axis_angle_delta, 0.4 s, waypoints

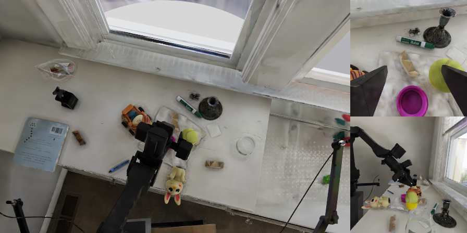R 362 -176 122, 68 -35 -65, -46 -89 0, 70. Camera 118 -185 1072, 29 -1 -96, -6 -100 -1

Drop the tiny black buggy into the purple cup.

position: 9.5 -5.4 0.3; rotation: 0.00 -0.02 -1.00 10.0; gripper: 6.2
